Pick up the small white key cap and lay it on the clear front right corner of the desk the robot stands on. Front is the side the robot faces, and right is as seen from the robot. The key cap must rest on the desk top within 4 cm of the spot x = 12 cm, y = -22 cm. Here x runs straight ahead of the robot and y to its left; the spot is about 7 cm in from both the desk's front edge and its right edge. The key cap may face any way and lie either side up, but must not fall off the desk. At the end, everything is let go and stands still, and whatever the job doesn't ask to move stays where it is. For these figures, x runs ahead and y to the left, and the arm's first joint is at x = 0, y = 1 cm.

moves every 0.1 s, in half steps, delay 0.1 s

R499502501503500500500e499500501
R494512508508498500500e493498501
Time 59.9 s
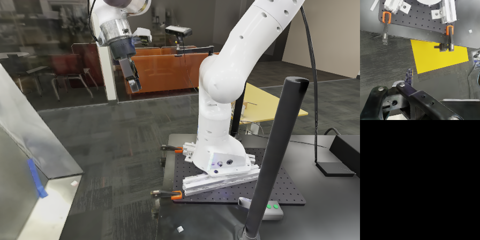C528 R465555402529594480510476403088e560462399

R486524518517494501500e484494503
R474538528527490503500e473490506
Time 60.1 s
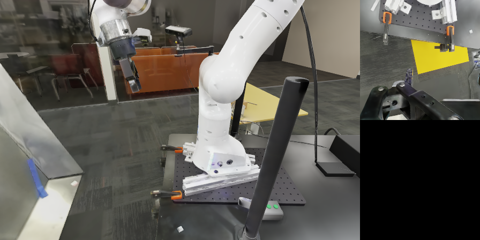C528 R465556403529594482511478403088e559461399

R463552534537484505500e461486508
R449562536545478505500e450484507
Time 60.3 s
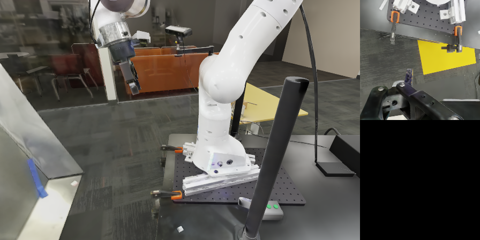C528 R463559406529595491515486402088e558461399

R436566534552472510500e440482505
R421568526553464514500e430480504
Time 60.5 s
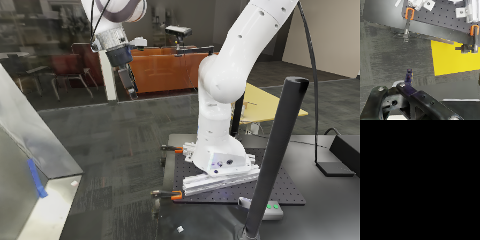C528 R459563409527596504522498402088e554460400

R409570512553456520500e426482499
R398570492551446524500e420482495
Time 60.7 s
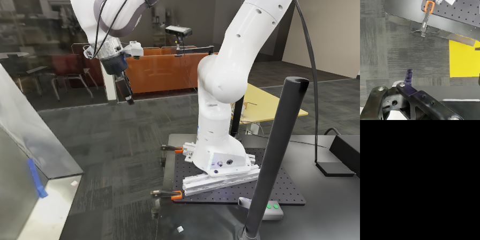C528 R453568411522595521532513406088e549458400

R394572463547438525500e416484490
R396576430538430527500e413488484
